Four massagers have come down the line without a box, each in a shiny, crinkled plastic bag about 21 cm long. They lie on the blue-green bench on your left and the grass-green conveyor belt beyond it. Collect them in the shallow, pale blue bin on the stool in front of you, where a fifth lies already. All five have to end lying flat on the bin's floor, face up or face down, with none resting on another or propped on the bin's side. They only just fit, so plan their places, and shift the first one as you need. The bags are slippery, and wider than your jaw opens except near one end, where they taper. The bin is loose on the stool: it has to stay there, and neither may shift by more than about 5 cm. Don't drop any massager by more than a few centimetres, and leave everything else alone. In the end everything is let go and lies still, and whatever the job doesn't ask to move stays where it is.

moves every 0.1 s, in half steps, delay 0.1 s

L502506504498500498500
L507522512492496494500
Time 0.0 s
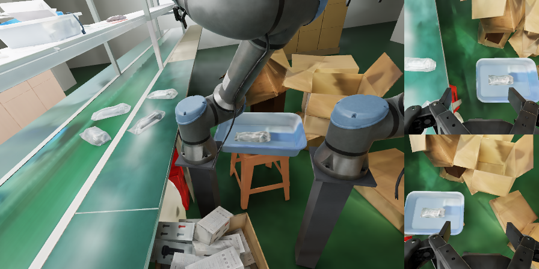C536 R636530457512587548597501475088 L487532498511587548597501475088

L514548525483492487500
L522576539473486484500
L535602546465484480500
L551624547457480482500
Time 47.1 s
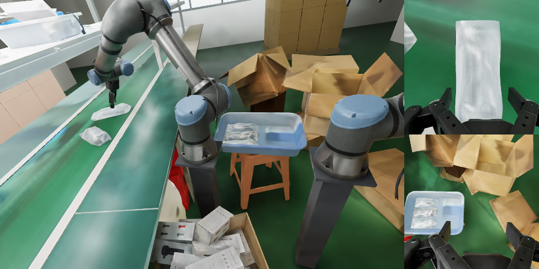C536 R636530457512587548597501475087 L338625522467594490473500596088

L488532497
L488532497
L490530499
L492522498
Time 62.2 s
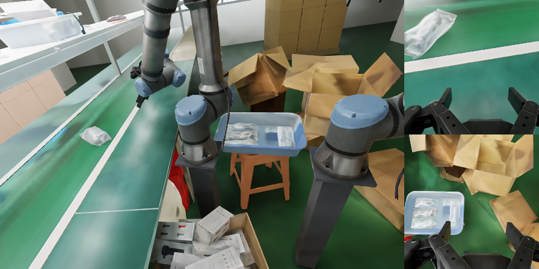C536 R636530457512587548597501475087 L399610486441580512520500598088

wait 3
L494502498498502500500
L478506497494504496500
L455512493490510493500
L429518488485514487500
L411522477483518483500
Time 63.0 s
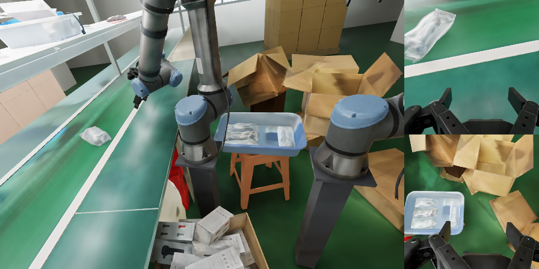C536 R636530457512587548597501475087 L394612485444582511523503597088

L392524468481520479500
L383524455483522477500
L377524445487526477500
L376522433491526477500
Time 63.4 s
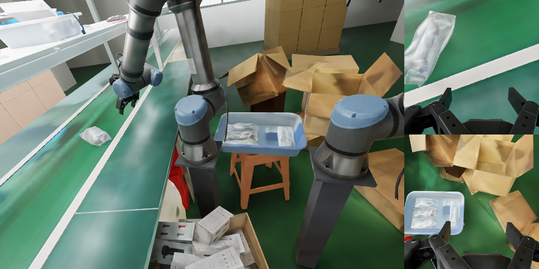C536 R636530457512587548597501475087 L372617478459591507539510592088

L377518423495526478500
L385514417497526478500
L397512414501524482500
L411508417503522486500
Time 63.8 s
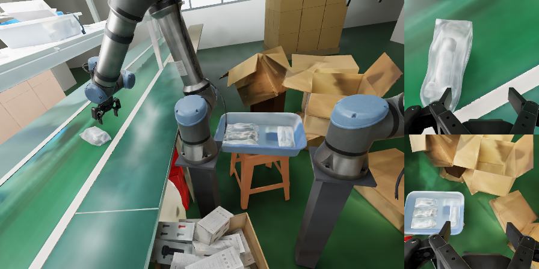C536 R636530457512587548597501475087 L354620465472595510553507585088

L428506426505516490500
L446502441506512492500
L466502464504508496500
L485500483
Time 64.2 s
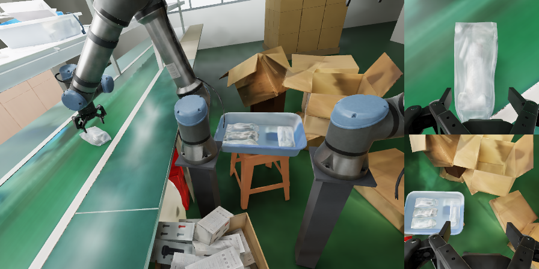C536 R636530457512587548597501475087 L342621453479597515561500579088

L496500496
hold
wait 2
L496510502
L494520508500496500500
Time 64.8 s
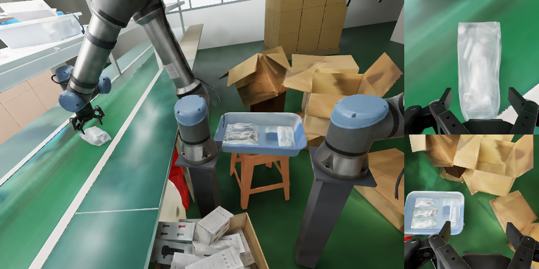C536 R636530457512587548597501475087 L341621452480597516562500578088

L494522508
L496524508
L494526504
L492532506
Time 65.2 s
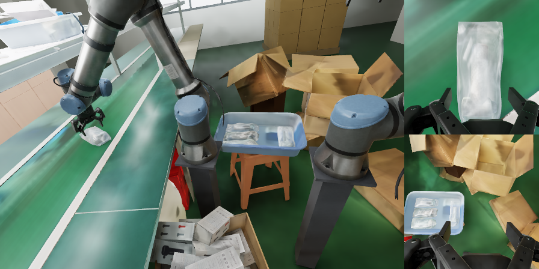C536 R636530457512587548597501475087 L340625453479597516561500579088

L494534504
L494534506
L494532506
L496526506
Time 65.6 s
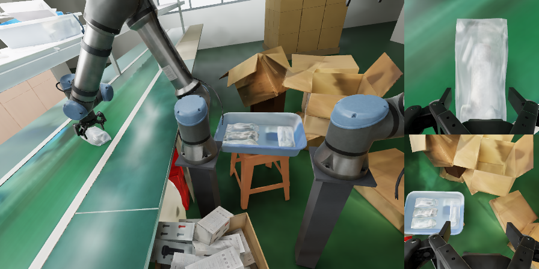C536 R636530457512587548597501475087 L338632454479597516561500579088

L496522504
L496520502
L496518502
L496514502
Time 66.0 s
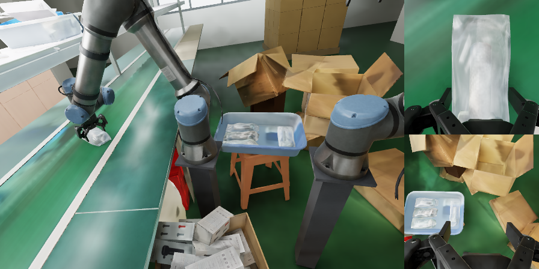C536 R636530457512587548597501475087 L338635455479597516561500579088

L498506502500500500460
L498500502500500500460
L500498500500500500460
L500498500500500500460
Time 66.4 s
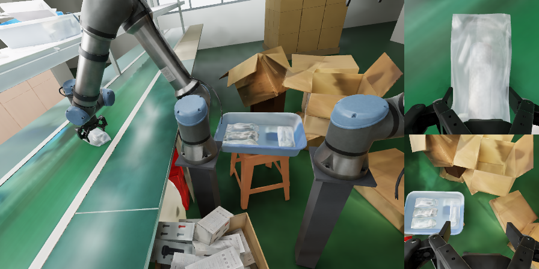C536 R636530457512587548597501475087 L337636455479597516561500579082

L500496500500500500460
L500496500500500500460
L500494500
L498492500
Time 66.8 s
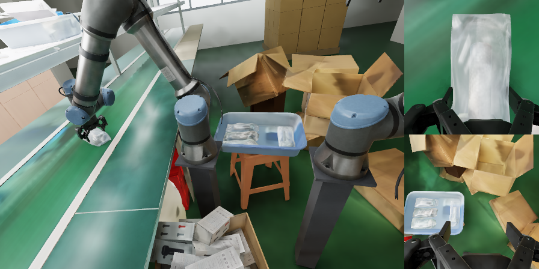C536 R636530457512587548597501475087 L338636455480597516561500579082

L498486500
L498482500
L498474500
L498468500
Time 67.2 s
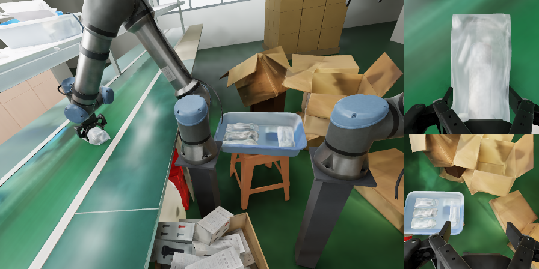C536 R636530457512587548597501475087 L338634455480597516561500579082

L498464500
L500464500
L500464500
L498470500
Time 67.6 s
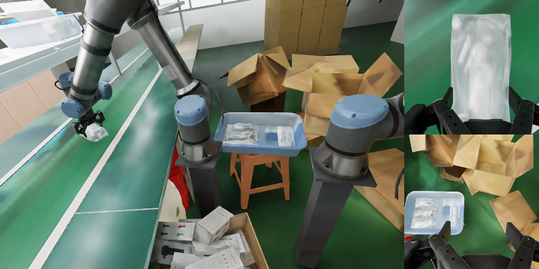C536 R636530457512587548597501475087 L338627455480597516561500579082

L498482500
L498494500
hold
hold
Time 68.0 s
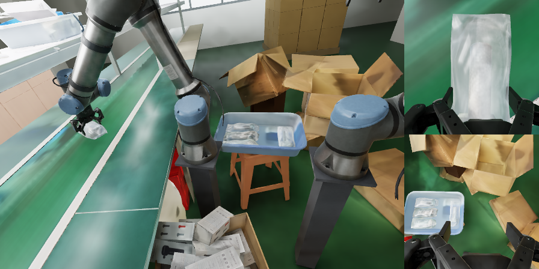C536 R636530457512587548597501475087 L337625455480597516561500579082

hold
L507500512500502500490
L524500541500506498490
L555500585498512498490
L591500625498518496490
L627502655498524498490
L658502671498528498490
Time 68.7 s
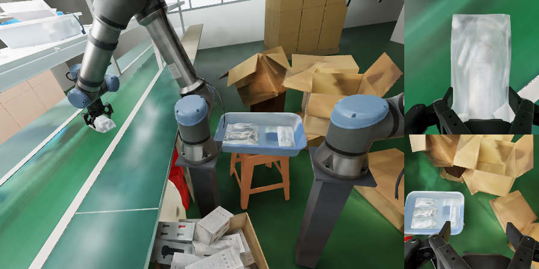C536 R636530457512587548597501475087 L348625471482597517567500574082

L693502677498532498490
L720502669498534496490
L743502652498536496490
L756504627496536498490
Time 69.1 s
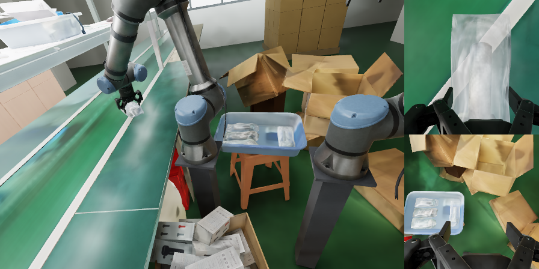C536 R636530457512587548597501475087 L389625506488598519582499557082

L762504599496536498490
L758506569496536500490
L745506542496534500490
L723506519496530500490
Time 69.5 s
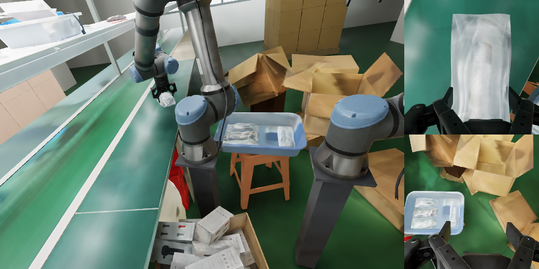C536 R636530457512587548597501475087 L430626520493598519592500539082

L694504501498526500490
L660504489498522500490
L617504485498518500490
L572504490498510500490
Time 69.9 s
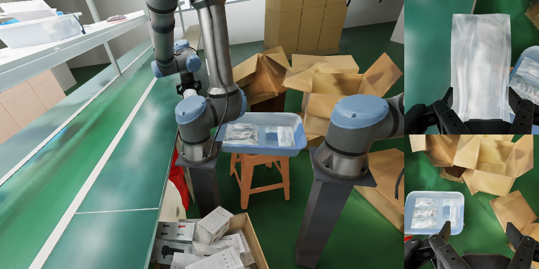C536 R636530457512587548597501475087 L464626520495598518597500524082

L532504492
L508502496
hold
hold
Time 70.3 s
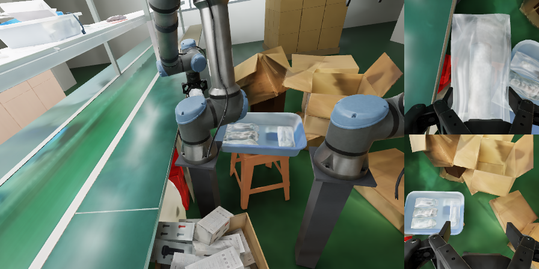C536 R636530457512587548597501475087 L470626519496598518598500521082

hold
L510506503500502500490
L535518516500506502490
L576538532502512502490
L619560545502516502490
L659580547502520500490
L694600537502524500490
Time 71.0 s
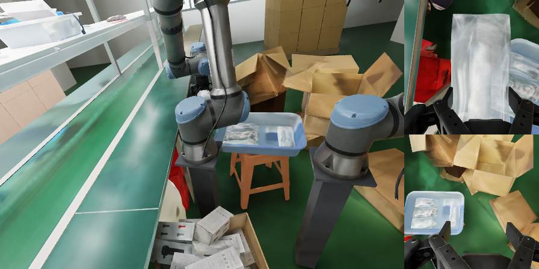C536 R636530457512587548597501475087 L485634525496598519599501513081

L723616515504526500490
L742630486506528500490
L746636456506528500490
L736638426506528500490
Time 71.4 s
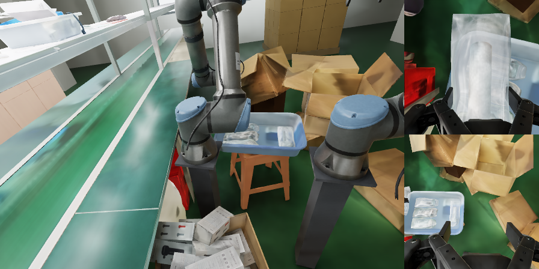C536 R636530457512587548597501475087 L525655526500597522600501497081

L717634403504526500490
L686624391504524498490
L650606391504520498490
L607582408502516498490
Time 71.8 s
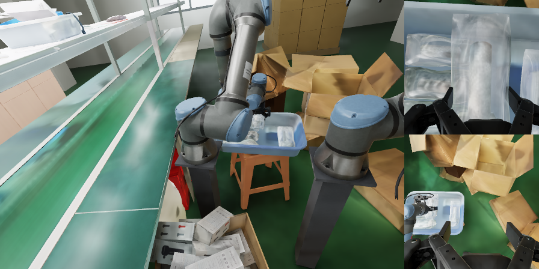C536 R636530457512587548597501475087 L563678509504597525598500481081

L564552438502510500490
L526524472
L508508494
hold
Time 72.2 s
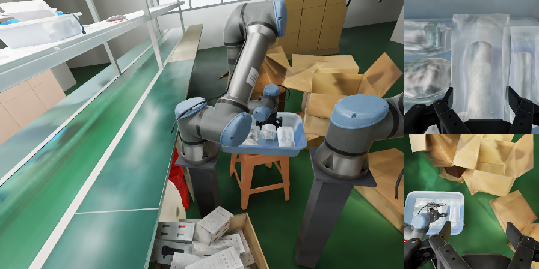C536 R636530457512587548597501475087 L574687499506596526597500475081

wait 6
L500512498
L500524496
L500528496502500498490
L502528498
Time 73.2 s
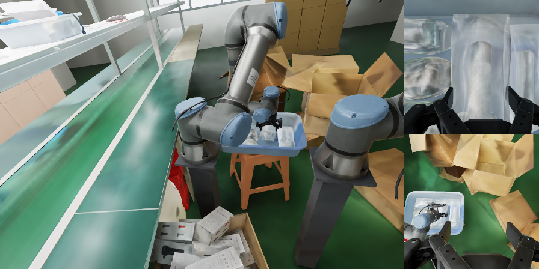C536 R636530457512587548597501475087 L574690499506596526597500475081

L502528498
L500532498
L500532500
L500534500
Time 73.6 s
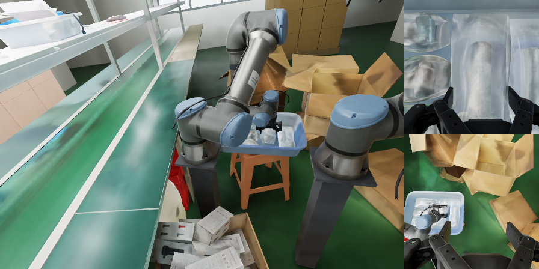C536 R636530457512587548597501475087 L574696498507596526597500475081

L500534502
L500532500
L500528502
L500524500
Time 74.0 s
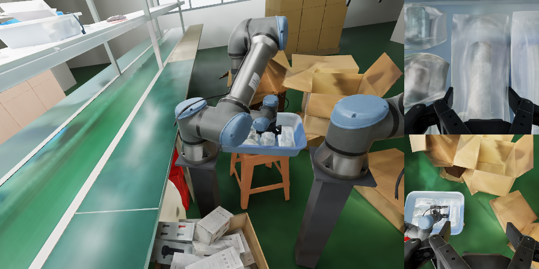C536 R636530457512587548597501475087 L574701498507596526597500475081

L502518500
L500516500
L500508502500500500514
L500504500500500500507
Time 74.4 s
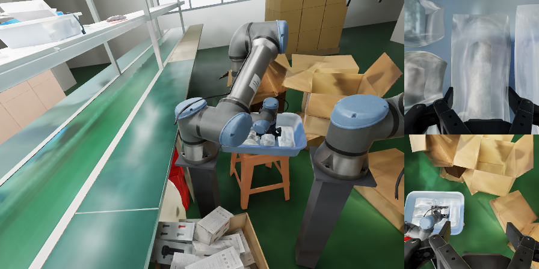C536 R636530457512587548597501475087 L574704498507596526597500475081

L500498502500500500507
L500498500500500500505
hold
hold
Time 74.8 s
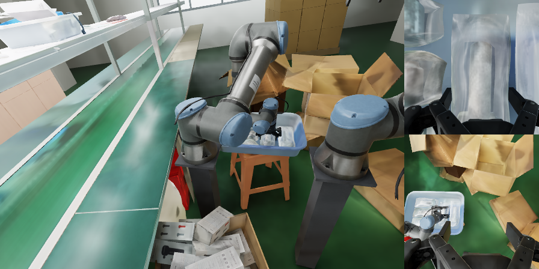C536 R636530457512587548597501475087 L574705498507596526597500475088

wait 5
L500498500
L500496500
L500490500
L500484500
L500474500
L500470500
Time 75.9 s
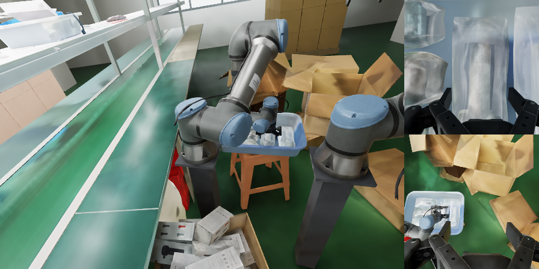C536 R636530457512587548597501475087 L574702498507596526597500475088

L500466500
L500466502
L500466502
L500468502
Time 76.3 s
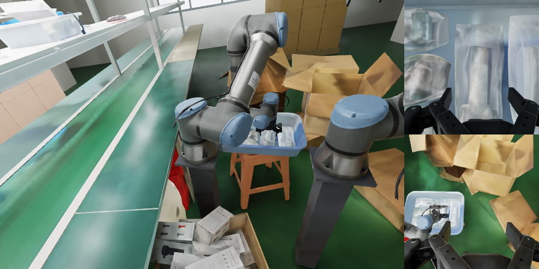C536 R636530457512587548597501475087 L574696499507596526597500475088

L500468500
L500474500
L500484500
L500496500
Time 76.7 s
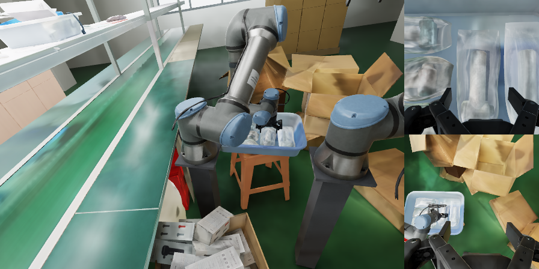C536 R636530457512587548597501475087 L574691499507596526597500475088

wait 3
L498488504
L491452513
L477402521496500500500
L463360522494500502500
